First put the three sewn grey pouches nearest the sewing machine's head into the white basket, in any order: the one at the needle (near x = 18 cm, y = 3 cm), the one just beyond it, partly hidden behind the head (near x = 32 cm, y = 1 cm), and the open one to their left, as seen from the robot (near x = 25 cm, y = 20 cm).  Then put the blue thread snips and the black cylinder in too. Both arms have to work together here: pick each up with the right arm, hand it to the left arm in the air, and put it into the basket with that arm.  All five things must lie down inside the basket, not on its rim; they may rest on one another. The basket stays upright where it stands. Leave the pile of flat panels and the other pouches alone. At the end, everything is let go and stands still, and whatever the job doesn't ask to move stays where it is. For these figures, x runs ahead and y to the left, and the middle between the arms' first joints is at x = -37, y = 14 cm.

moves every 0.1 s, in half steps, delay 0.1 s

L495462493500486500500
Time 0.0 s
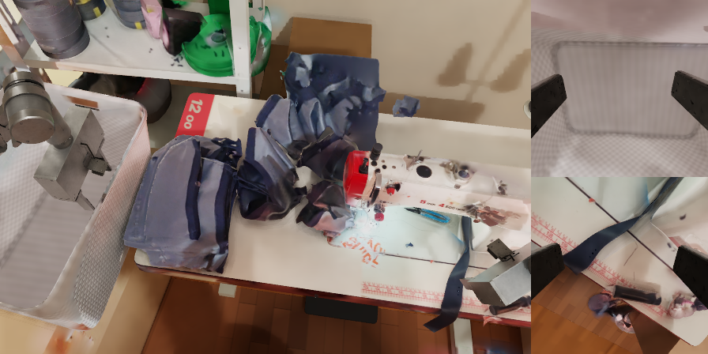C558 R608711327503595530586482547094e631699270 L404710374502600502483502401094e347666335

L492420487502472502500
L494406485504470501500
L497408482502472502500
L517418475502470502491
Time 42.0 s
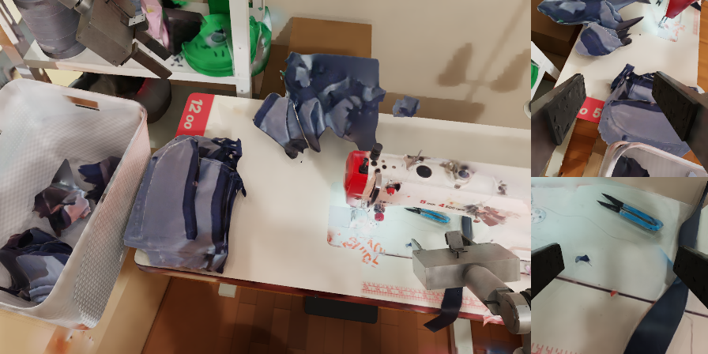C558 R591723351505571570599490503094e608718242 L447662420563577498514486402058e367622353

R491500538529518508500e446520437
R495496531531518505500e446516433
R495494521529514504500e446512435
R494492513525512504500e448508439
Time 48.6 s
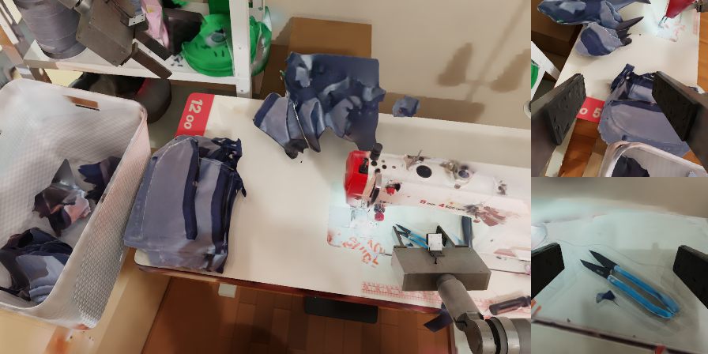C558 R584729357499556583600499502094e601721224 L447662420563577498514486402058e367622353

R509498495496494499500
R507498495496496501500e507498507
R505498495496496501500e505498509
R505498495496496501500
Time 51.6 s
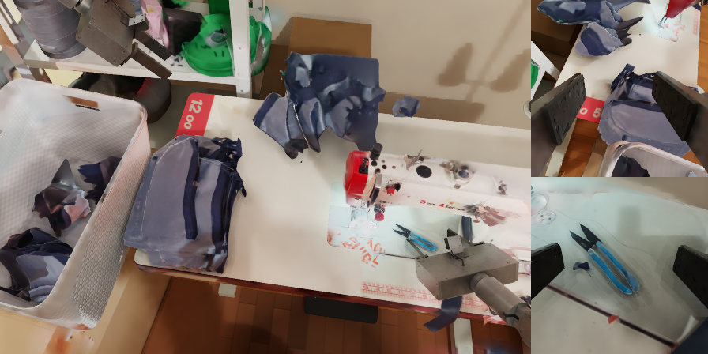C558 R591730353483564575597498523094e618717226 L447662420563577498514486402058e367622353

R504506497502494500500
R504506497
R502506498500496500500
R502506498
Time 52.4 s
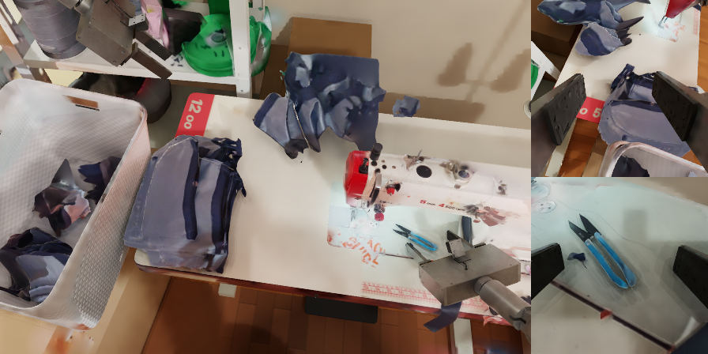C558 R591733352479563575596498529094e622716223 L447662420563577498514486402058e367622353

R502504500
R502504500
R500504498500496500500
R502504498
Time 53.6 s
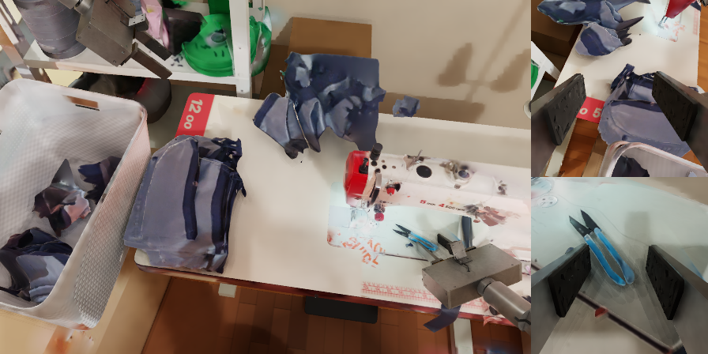C558 R592733352475561575594497534029e624714221 L447662420563577498514486402058e367622353

R498502500500500500471
R498500500500500500486
R500500500500500500486
R500500500500500500486
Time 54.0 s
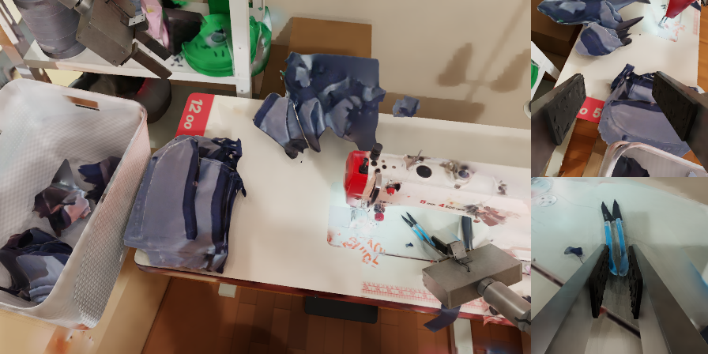C558 R592734352476561575594497533015e624715222 L447662420563577498514486402058e367622353

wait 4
R468476478491498497490
R437454457483498494490
R426444452481498493490
R426442454482498490490
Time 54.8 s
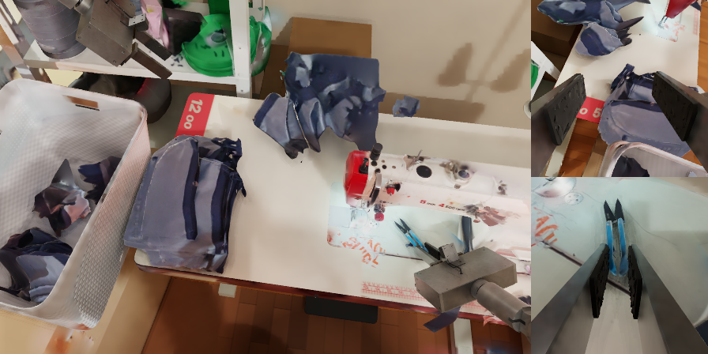C558 R582728344477570567594497534014e622715230 L447662420563577498514486402058e367622353

R447460469485496492490
R469478484485494496490
R478488487486494498490
R478488489488494498490
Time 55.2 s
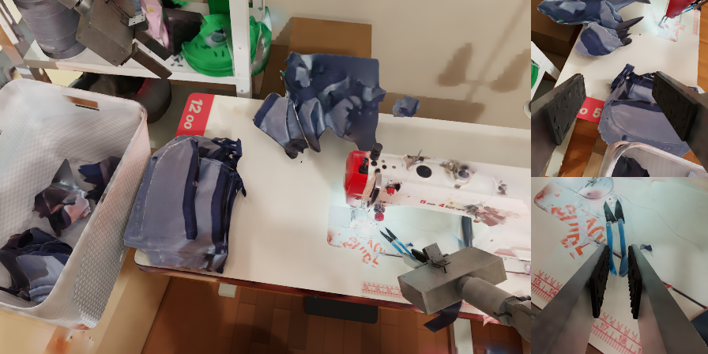C558 R574722339479578558593497538014e616715247 L447662420563577498514486402058e367622353

R461476494490496498490
R441462499489496496490
R424448503493496495490
R414440507
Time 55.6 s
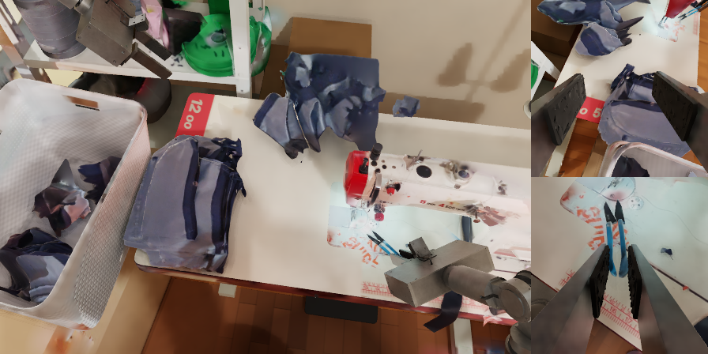C558 R563716338480584551592498540014e608712264 L447662420563577498514486402058e367622353

R408438506502498498490
R410438505499500496490
R410436505499500496490
R408436506499498496490
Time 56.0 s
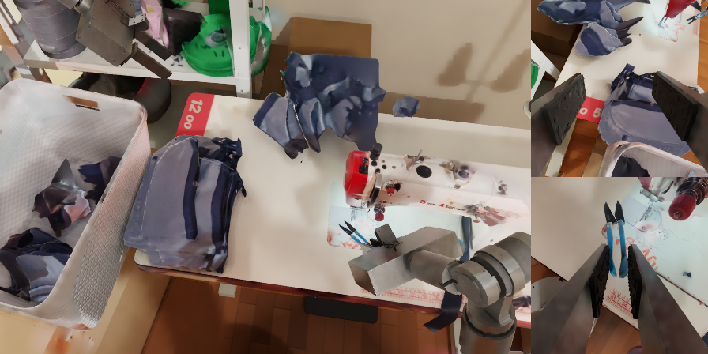C558 R545703339482584551591496540014e590704283 L447662420563577498514486402058e367622353

R408436506
R410436503501498496490
R410438503
R410438503499500496490
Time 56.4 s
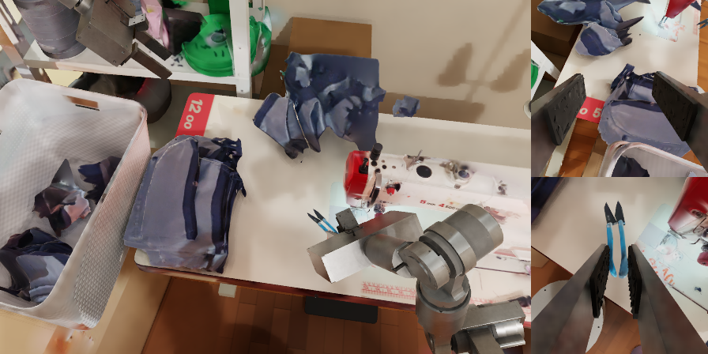C558 R526690340484585550591493541014e573693296 L447662420563577498514486402058e367622353

R448462502e456454533
R484486500e494482515
hold
hold
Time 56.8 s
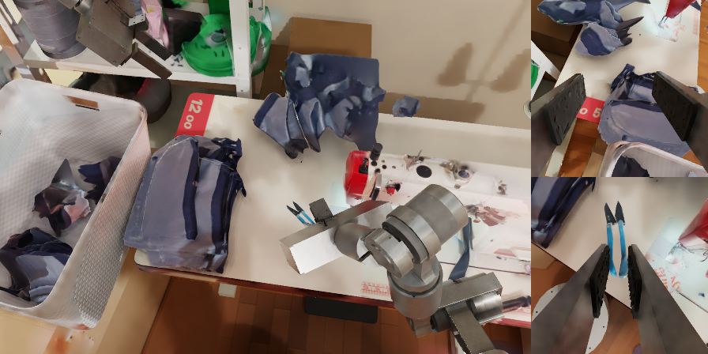C558 R520686340485585550591493541014e566686301 L447662420563577498514486402058e367622353

hold
L513508492500506500500e506506501
L552530468502520500500e533516507
L599554435504540501500e567530512
L639574400504558501500e601540513
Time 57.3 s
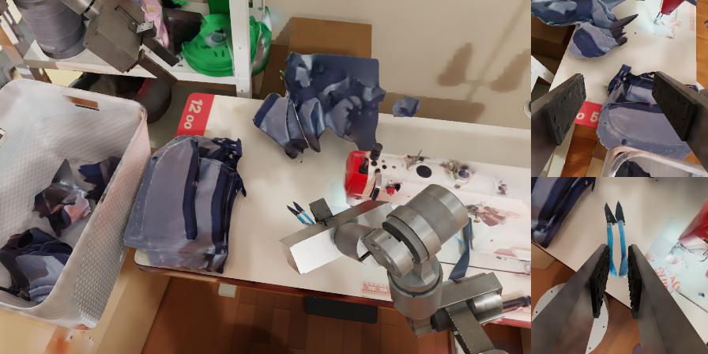C558 R520686340485585550591493541014e566686301 L456668414562578491500488401058e375626354

L664582368504568497500e624548508
L674582341503576493500e637552498
L668576323505580491500e644550487
L655560315504578487500e640546477
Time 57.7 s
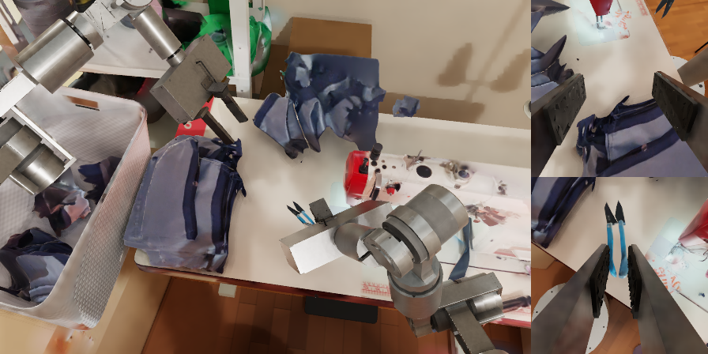C558 R520686340485585550591493541014e566686301 L491685382552577462447493415058e400635354

L633544320502572484500e629540469
L608530340500560484500e610532465
L577518377500546488500e584522469
L545508425501528492500e552512480
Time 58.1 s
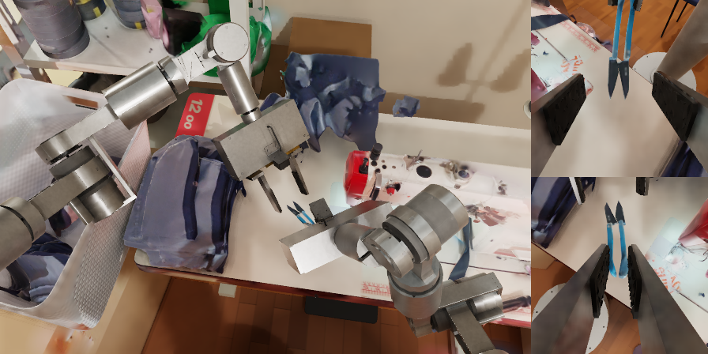C558 R520686340485585550591493541014e566686301 L514692349538572442415502447058e421642349

L518502469499510496500e517504491
L503502493
hold
hold
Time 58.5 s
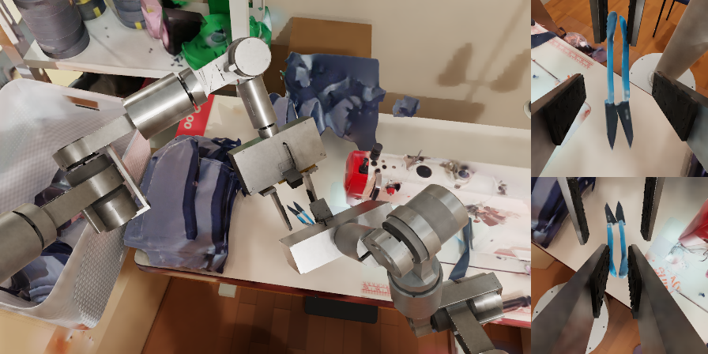C558 R520686340485585550591493541014e566686301 L516692346536572440413503451058e426643347

hold
L500500500500500500460
L500498500500500500460
L500500500500500500460
L500500500500500500477
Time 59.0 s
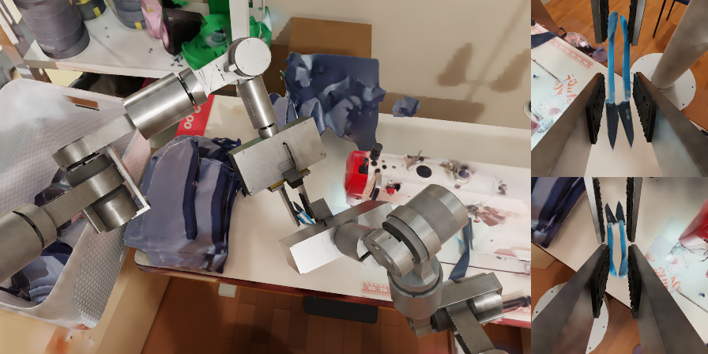C558 R519686340485585550591493541014e566686301 L516692346536572441413504451020e426643347

L500500500500500500482
L500500500500500500482
L500500500500500500482
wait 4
R500500500500500500533
R498500500500498500533
R500500500500500500521
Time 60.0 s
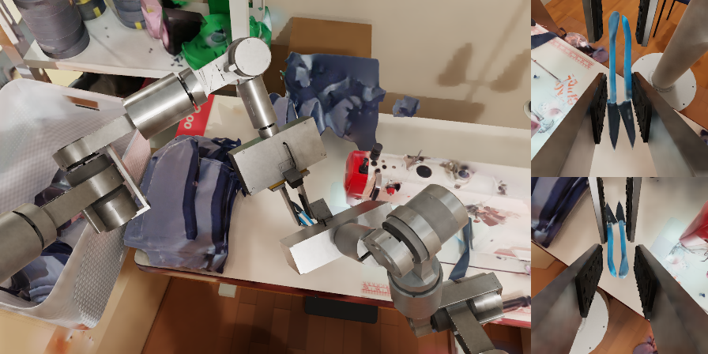C558 R519686340485585550591493541046e566686301 L516692346536572441413504451020e426643347

hold
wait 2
R506484485 L492482515
R514468472 L484466529
R519458465 L481456537
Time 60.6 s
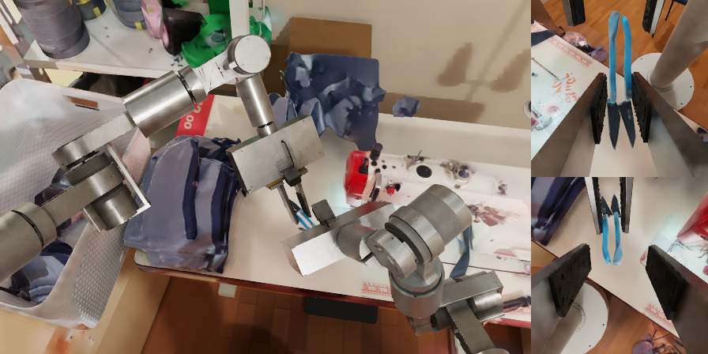C558 R521683337485586549591492540046e565684302 L514690349536572440413503451020e427639347

R522454460 L478454540
R513472476 L487470524
R501490496e505488509 L499490506
Re509494507
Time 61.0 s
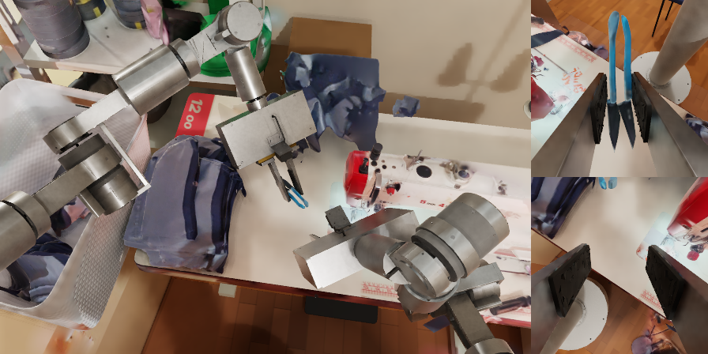C558 R524677332485586549591493540046e563679305 L511684354536572441413503451020e427632348

hold
hold
hold
L493500505e490502503
L473498520504500499490e471504510
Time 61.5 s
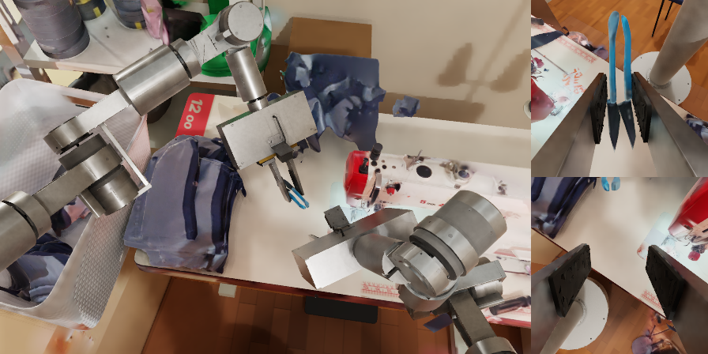C558 R524677332485586550591492540046e563679306 L511684354536572441413503451020e425632349

L443496541510498501490e440506521
L412494560514496500490e411506527
L386494565516496500490e389504529
L362494565517496504490e370500525
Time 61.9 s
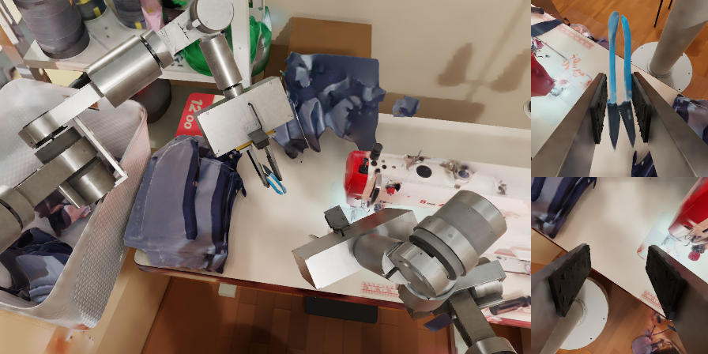C558 R524677332485586550591493540046e563679306 L495682365538577448414509450020e410633353

L341494558517496506490e357496517
L325494546519498507490e341492507
L314494528520500509490e335486494
L309494508516500512490e333480480
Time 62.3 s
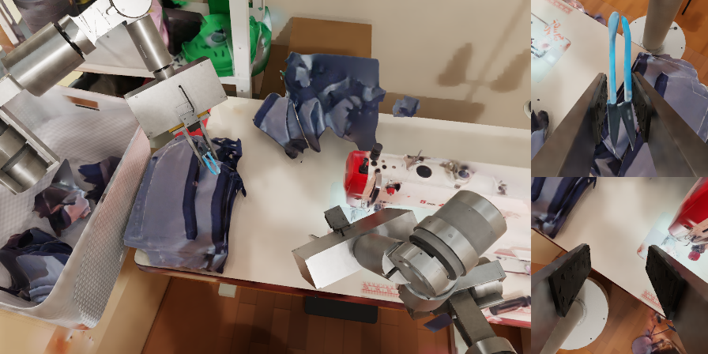C558 R524677332485586550591493540046e563679306 L460680374534585460414511451020e379631354

L310496488514500514490e337476468
L318496470513502516490e346472456
L330498457511504517490e361470448
L349498448506502515490e376470442
